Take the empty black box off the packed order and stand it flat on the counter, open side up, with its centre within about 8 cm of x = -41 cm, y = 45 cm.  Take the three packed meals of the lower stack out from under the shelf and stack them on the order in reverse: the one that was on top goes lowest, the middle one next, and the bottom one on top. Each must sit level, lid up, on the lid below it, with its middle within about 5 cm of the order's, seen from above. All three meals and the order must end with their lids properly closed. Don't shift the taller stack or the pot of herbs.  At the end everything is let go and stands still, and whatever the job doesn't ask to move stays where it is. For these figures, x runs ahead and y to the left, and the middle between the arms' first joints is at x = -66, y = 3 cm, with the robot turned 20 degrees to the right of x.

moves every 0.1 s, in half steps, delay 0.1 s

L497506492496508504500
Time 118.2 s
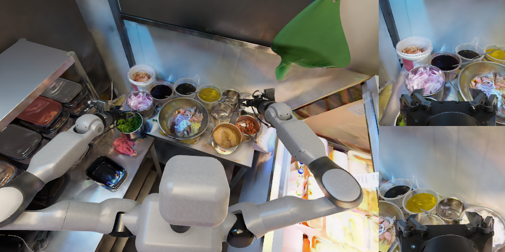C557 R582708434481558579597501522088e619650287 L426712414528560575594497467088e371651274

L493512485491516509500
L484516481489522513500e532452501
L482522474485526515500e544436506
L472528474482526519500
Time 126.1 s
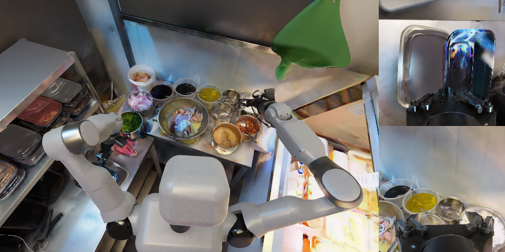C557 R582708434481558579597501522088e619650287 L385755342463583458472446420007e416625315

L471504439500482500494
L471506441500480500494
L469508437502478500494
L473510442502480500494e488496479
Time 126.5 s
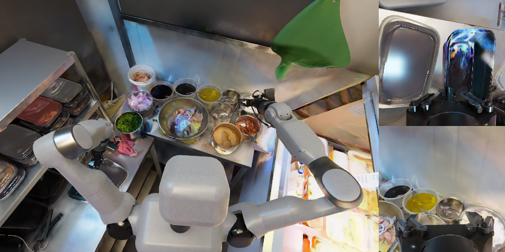C557 R582708434481558579597501522088e619650287 L379756330469583453484447417007e413623310

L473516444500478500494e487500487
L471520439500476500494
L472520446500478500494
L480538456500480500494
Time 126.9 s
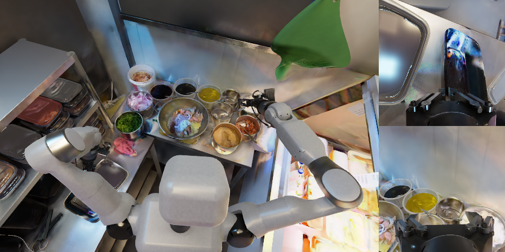C557 R582708434481558579597501522088e619650287 L373759319476583449496447415007e409624308

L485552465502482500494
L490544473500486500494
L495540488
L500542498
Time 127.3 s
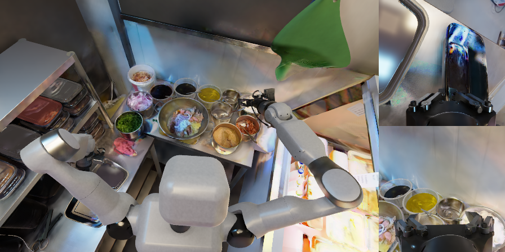C557 R582708434481558579597501522088e619650287 L370767314481583448505448415007e404628309

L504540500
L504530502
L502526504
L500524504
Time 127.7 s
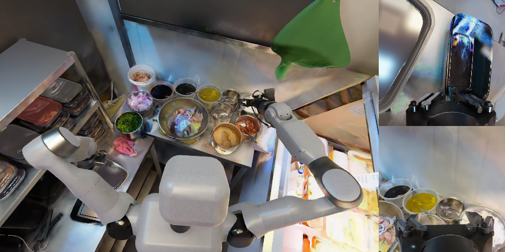C557 R582708434481558579597501522088e619650287 L371773313481583447505447415008e401631313

L500522504
L502520504
L502518504
L500518504
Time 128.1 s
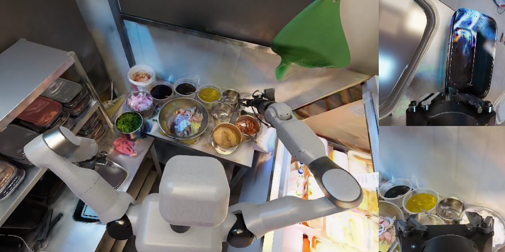C557 R582708434481558579597501522088e619650287 L371777313481583447505447415007e400633315

L500514504
L500508502502502500521
L500504502502502500521
L502502500500500500518
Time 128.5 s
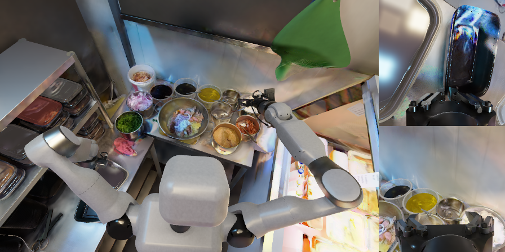C557 R582708434481558579597501522088e619650287 L371778314481583448504448415023e399634315

L502502500500500500505
hold
hold
L505480512
L510458527
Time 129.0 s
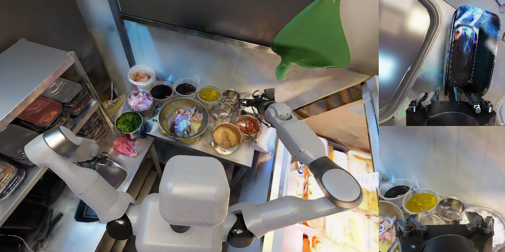C557 R582708434481558579597501522088e619650287 L371777314481583447504447415028e401633315

L508440551496510502500
L505436565492518505500
L502450570489526509500
L498464570485530511500
